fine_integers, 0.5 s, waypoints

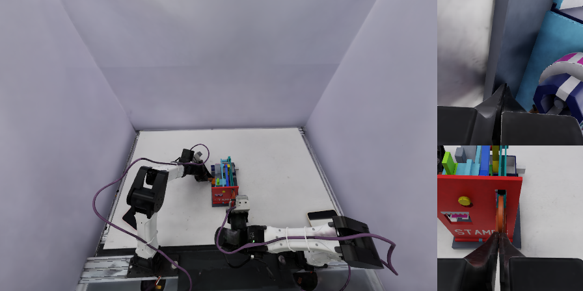R 199 -34 163, 98 0 -20, 0 -100 0, 4. L 386 61 27, 20 -72 -67, 17 -65 75, 0. Camera -55 41 878, 62 -2 -79, -4 -100 0
19946,-3446,16280,24378,86,19812,386,38593,6114,2683,22852,2993,1479,0

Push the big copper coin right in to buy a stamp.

19946,-3448,16302,24385,66,19826,277,38638,6009,2543,22919,2941,1486,0
